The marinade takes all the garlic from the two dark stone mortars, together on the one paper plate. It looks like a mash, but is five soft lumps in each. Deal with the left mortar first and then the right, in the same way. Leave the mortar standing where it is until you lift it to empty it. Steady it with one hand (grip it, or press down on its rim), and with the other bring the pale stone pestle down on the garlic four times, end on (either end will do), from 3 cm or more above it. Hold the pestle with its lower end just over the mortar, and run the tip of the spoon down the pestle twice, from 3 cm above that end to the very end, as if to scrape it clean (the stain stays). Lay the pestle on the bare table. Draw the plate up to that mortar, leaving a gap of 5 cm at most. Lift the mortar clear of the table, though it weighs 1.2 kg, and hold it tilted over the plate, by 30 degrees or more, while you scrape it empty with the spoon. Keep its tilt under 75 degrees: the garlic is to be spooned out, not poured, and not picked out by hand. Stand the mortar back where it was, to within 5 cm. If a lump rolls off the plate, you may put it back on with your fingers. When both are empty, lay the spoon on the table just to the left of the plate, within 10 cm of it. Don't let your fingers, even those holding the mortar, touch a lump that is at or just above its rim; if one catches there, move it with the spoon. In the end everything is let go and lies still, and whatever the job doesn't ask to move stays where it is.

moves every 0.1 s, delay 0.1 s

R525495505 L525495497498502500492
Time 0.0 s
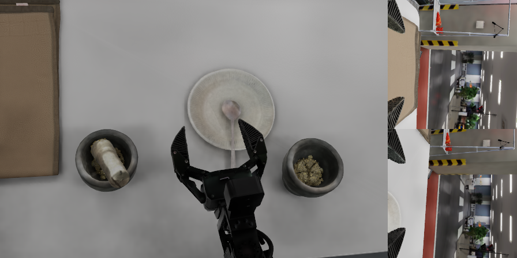C568 R532694333483513598598498517095e565669187 L412699336495507600600496506095e431670189

R550490511 L551490494496503501492
R566486514e546498509 L567487492496505501485e493494484
R565485515e552495511 L566487491496505500488e486493489
R556487513 L567490490495506501485
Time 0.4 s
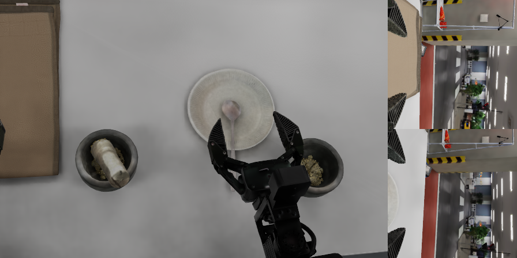C568 R554690337483514598598499517095e575669189 L434695334498513599600497502082e431670185

R547488511 L568491490495506501489
R534493508e526494507 L566494491495505501486
R526495506e524493506 L566495492496505500490e499502509
R512498503 L567496492496505500485e497504515
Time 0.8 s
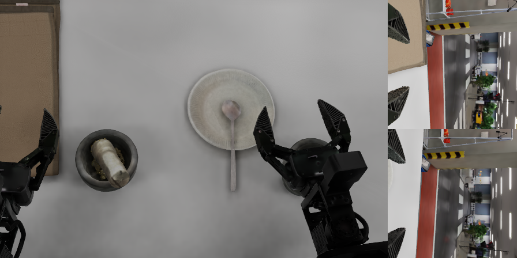C568 R567687341483513598598498517095e585667192 L456694331504520598600499497068e433670184

R504499501 L568497492496506501489
L569496492496505501485
L567496493496505500489
Re508497501 L567497493496505500485e514507525
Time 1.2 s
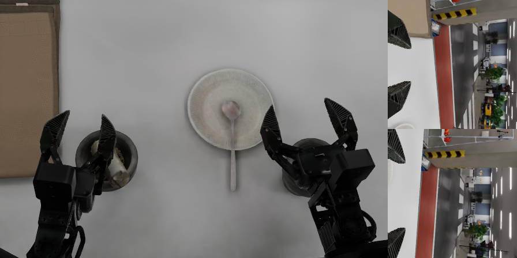C568 R569687341483513598598497517095e588666192 L486694328510528596599500489050e437672191

Re509497502 L565499493495505500489e512506530
L566504493496506501486
L564508493496505501490
L562518491495505501492e524502525
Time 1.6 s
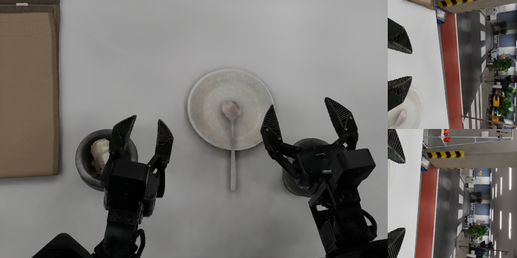C568 R569686341483513598598497517095e590666193 L508695326515533593599500484037e444674200

L559521492495505501500e521501528
L557527494495505502500
L558530493495505501500
L549529494496504501500e509496543
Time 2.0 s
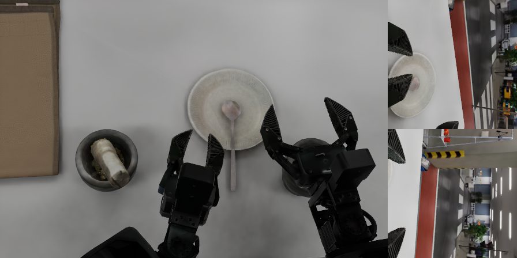C568 R569687341483513598598497517095e590665193 L532704323520541589598499478031e454674210

L540525496497504502500e502493552
L529516499499503503500
L520511500500502502500
L511505499
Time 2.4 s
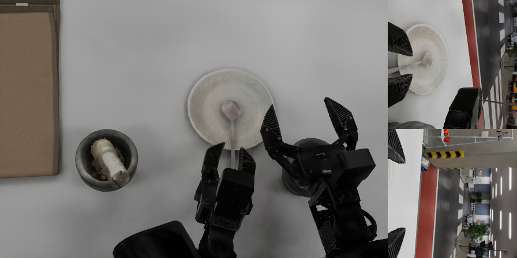C568 R569687341483513598598498517095e590665193 L546714322523545586597499475031e456672225

L503501500
hold
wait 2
L499512499
L498522498
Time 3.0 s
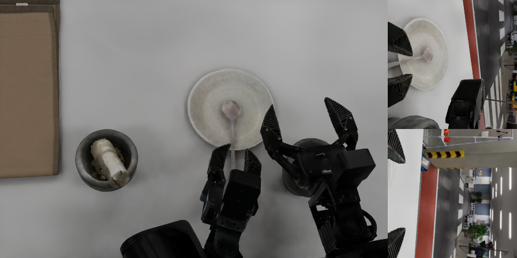C568 R569687341483513598598498517095e590665193 L548715322523545586597499474031e456671228

L498526497499501501500
L499521498
L500514499
L500510499
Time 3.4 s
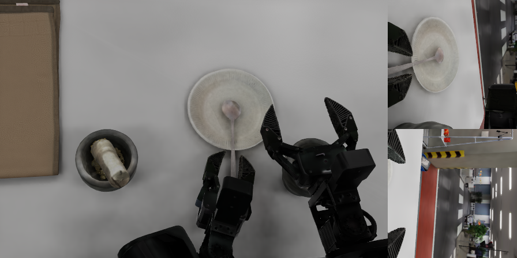C568 R569687341483513598598498517095e590665193 L547724321523546586597499474031e457671230

L500504500500501501469
L500502499500501501469
L501500500500500500478
L501499500500500500491
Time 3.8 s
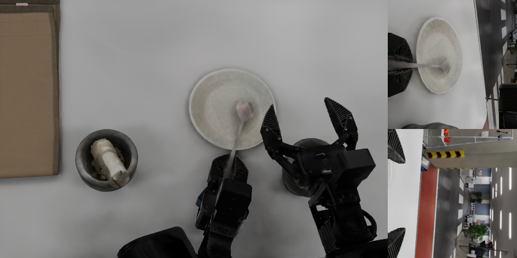C568 R569687341483513598598498517095e590665193 L547726321523546586596500474010e457670231

L501499500500500500491
L501500500500500500491
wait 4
L497479501500501500491
L494459502
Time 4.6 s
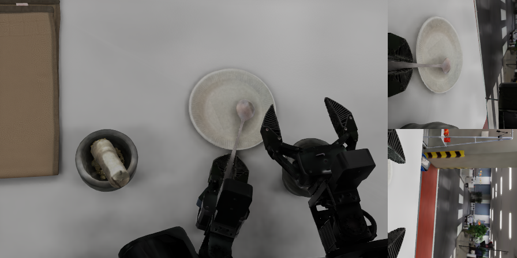C568 R569687341483513598598498517095e590665193 L547725320523546585596501473010e455670232

L481449509502505498491
L469454512503509497491
R479503488500497500493 L455461515503509499491
R458505476500495501493 L456460514503510499491
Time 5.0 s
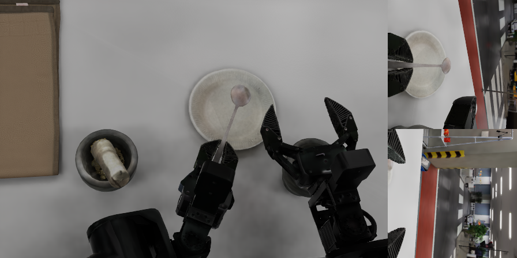C568 R568687341483513598598497518095e590665192 L538708323531545583594499465010e439668235

R447508470500493501488 L453467514503510499491e438477510
R447507469501493501490 L450474514503510499491
R448508469500493501487 L447484512502510499491
R447508469500493502491e499495487 L445490512502510499491
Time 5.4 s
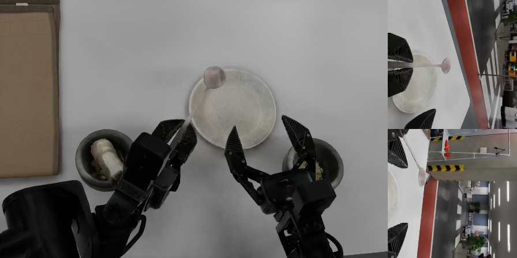C568 R549689329474512596596498526083e587664185 L519698327545542579587499451010e414659237

R448507470500494502489e500495490 L442499511502509500491
R447509469500493501492 L440504510502509500491
R447508469500493501491 L439508509502509500491
R448508470500493501494 L437511509502509500491e472478480
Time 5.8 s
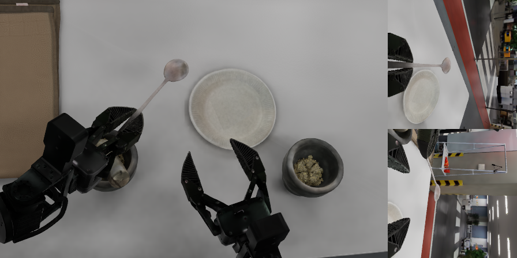C568 R528692316465511593594499535071e586662180 L498696330558539572578498438010e396647232

R447508470500493501493 L445510508501508500491e481484484
R448508470500493501495e495501499 L450509508501506501491
R454507473500494501493e498501502 L465506506501504501491
R460506477500494501495 L475506504501502501491
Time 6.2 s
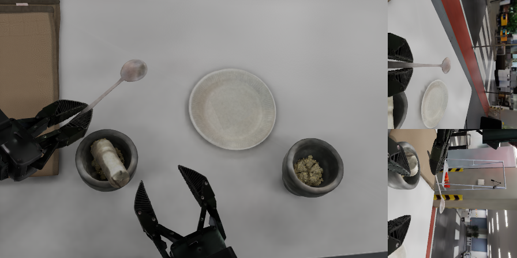C568 R508695304457510590590500543063e582662178 L478699332566537565570499429010e388640226

R471503484500496501500 L489503501
R480502490 L494503500
R491500496e503502505
R497499499e506501506
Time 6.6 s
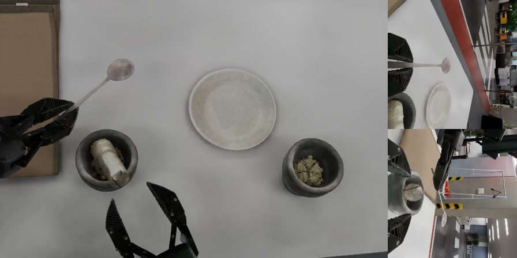C568 R498697297453510588588501547060e581663178 L473700333567537564569500428010e387639226

R499499501
R499499501
R500499501
R500499501
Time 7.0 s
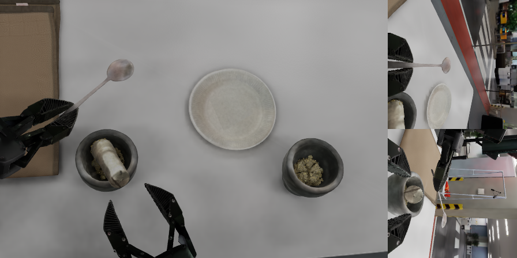C568 R497697297453510588588501547060e581664180 L473700333567537564569500428010e387639226

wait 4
R494503511
R488507522
R486507523500499500500
R488507519e498510525
R492506514e504507522
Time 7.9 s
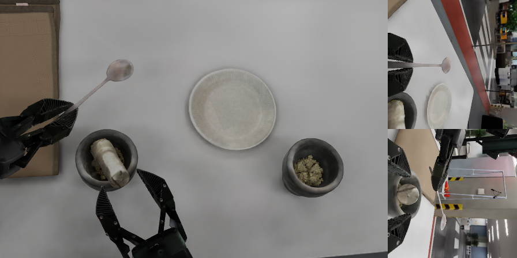C568 R493699305453510588588501547060e578667185 L473700333567537564569500428010e387639226

R493504510
R496503504500499499460
R498501501500499500460
R499501499499500500460
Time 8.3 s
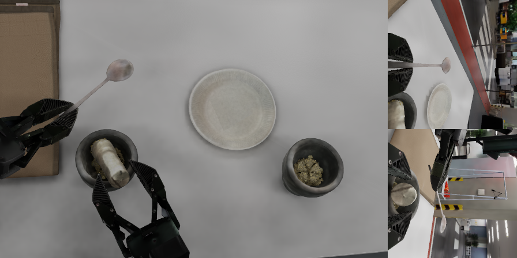C568 R491700308452510587588500548034e578669190 L473700333567537564569500428010e387639226

R500501499499500500467
R500501499500500500467
R500501499500500500467
hold
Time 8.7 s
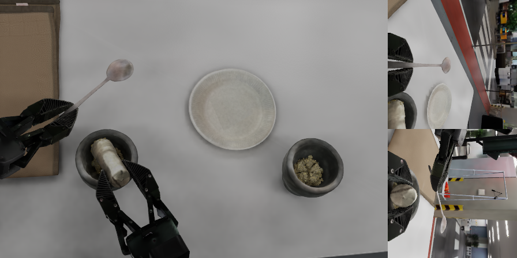C568 R491700308452510587588501548034e578669190 L473700333567537564569500428010e387639226

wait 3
R500484500
R500468500
R500457501500499500490
R500456503499499499490e513497503
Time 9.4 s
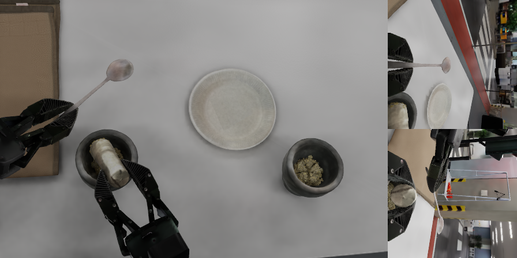C568 R491693307452514586587500549034e580668190 L473700333567537564569500428010e387639226

R499469505492495494490e512501514
R497478507486492489490
R499477510486492488490
R497475512486492488490
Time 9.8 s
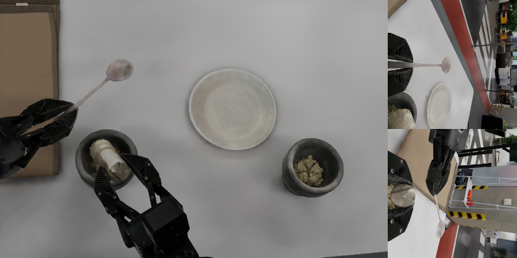C568 R491690307449536578583498556034e581669196 L473700333567537564569500428010e387639225

R497476513485492488490 L505499487
R496476514485491488490e457506586 L511498475500500499491
R499475514488490490490e500485606 L514499470
R498478515494495493490 L509501482
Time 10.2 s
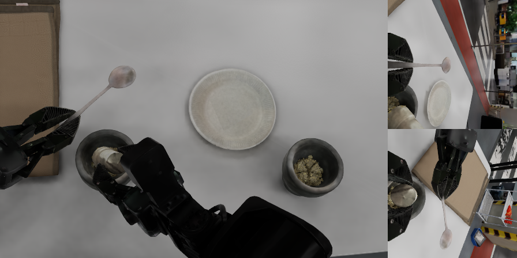C568 R489687308449562559575498567034e570673220 L475700327567536565570500428010e385638223

R505489512487495487490e521459602 L507500485
R506488511481492483490e518441617 L506499486
R509485513475490480490e518419627 L507500486
R513482514479492482490e515426606 L504500493
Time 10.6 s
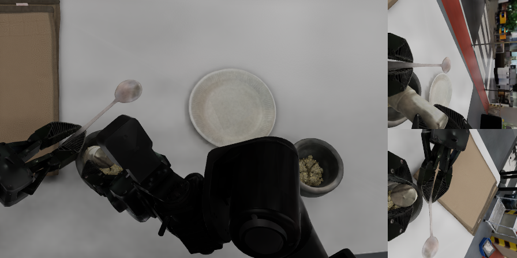C568 R485688308450571550569498572034e572666242 L478700322567536565569500428010e384637221

R520481517483496485490e512437582 L503499497
R523482519489500488490e509452556 L502499498
R518486518494502493490e506470532 L501500499
R507494511
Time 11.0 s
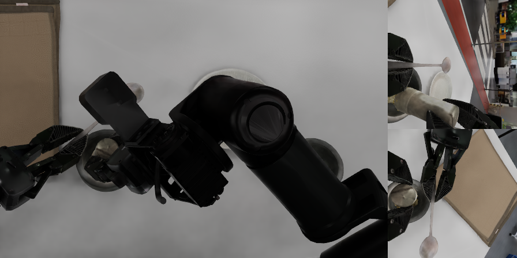C568 R489684311459584535565501576034e575652263 L478700321567536564569500428010e384637220

hold
R499498501
R499498501
R499498501
R499498501
R499498501
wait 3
L501505500
L501510500501500499491
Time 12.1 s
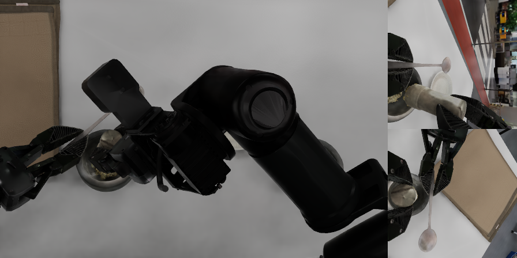C568 R490683312460585535565500576034e575650265 L479700321567536564569500428010e384637220

Re511491505 L500514499
Re514487507 L498516498
R503500502 L499515499
L499515499
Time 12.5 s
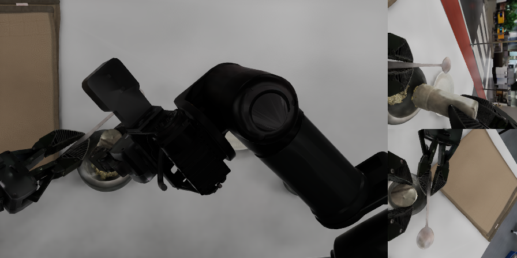C568 R490683312460585535565500576034e578648266 L479704321568534565569500428010e386640220

R499519500 L498513498
R498536501e512503493 L497513496
R498539497e517499494 L497512495497500502491
R501532498 L496512495497500502491
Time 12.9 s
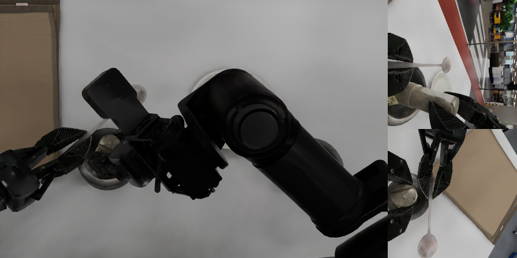C568 R489694313460585535566500575034e579650264 L480704322568532565569500428010e387641221

R500518499 L497513495497500502491
R500507497 L497513495497500502491
R501506496 L496512495497500502491
R501506497 L496512495498500502491
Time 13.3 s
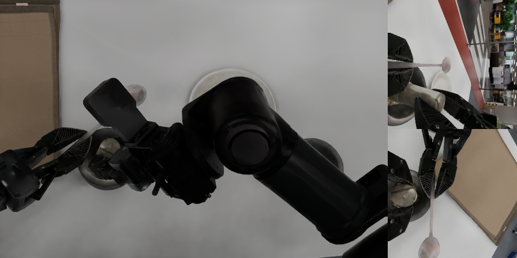C568 R488696313459584536566500575034e581650263 L480704322568532565569500428010e387641221

R501506497 L497512495498500502491
R502506497 L497513495497500502491
R502506497 L496513495497500502491
R501506496 L496512495497500502491
R501491496 L497512495497500502491
R501476497 L497513495497500502491
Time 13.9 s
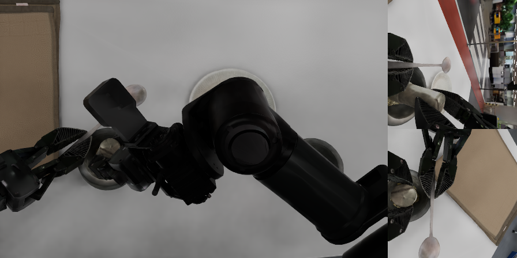C568 R489696313460584535566500575034e581649264 L480704322568532565569500428010e387641221

R500465502 L496512495498500502491
R500461505e511468523 L496512495498500502491
R500477503e511474516 L497513495497500502491
R503493504 L497513495497500502491
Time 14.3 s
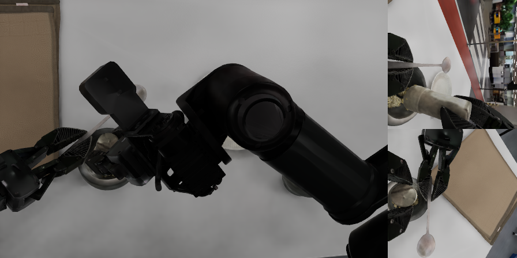C568 R488684312459585534565501576034e582644268 L480704322568532565569500428010e387641221

R501520500 L496512495497500502491
R501537501 L496512495497500502491
R501543497 L497512495497500502491
R499539497e508506491 L497513495497500502491
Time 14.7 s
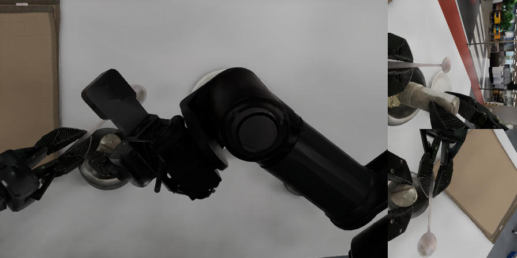C568 R489692313460585535565500576034e583645267 L480704322568532565569500428010e387641221

R499523498e508499498 L496512495498500502491
R503513496 L496512495498500502491
R505493494498499498490 L497513495497500502491
R505474494498499498490 L497513495497500502491
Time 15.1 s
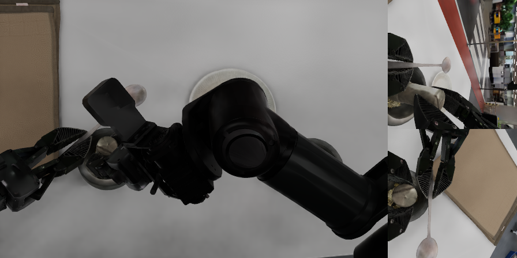C568 R488696313459584536566500575034e584646266 L480704322568532565569500428010e387641221

R501463499 L496512495497500502491
R499459506 L496512495497500502491
R500477504e506481512 L497512495497500502491
R500493504e506488506 L497512495497500502491
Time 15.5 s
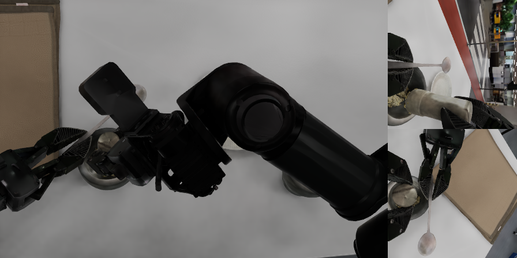C568 R489684312460585534565501576034e583642269 L480704322568532565569500428010e387641221

R502519501 L497512495497500502491
R501536501 L497513495498500502491
R501544497 L496512495
R501541497 L496512495497500502491
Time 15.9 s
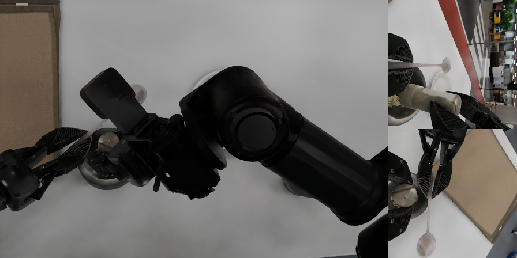C568 R489694313460585535565500576034e584643268 L480704322569532565569501427010e387641221

R501524498 L496513494497500502491
R503513496 L496513495497500502491
R504493494 L496512495497500502491
R504474494 L496512494497500502491
